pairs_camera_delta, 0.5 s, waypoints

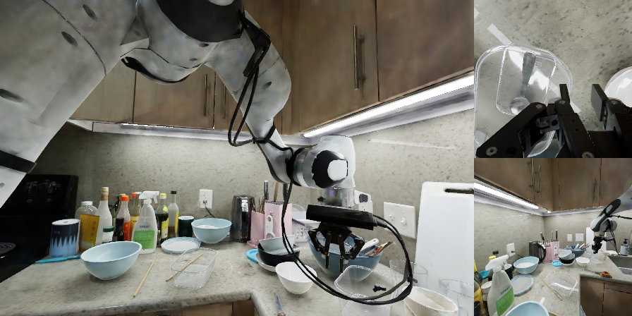R 264 290 522, 1 100 4, -87 -1 49, 30. Camera 374, 3 -100 8

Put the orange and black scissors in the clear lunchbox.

position x=-146 y=+77 z=-31 rotation rx=+4.2 ry=-31.4 rz=+0.7 grip=+7
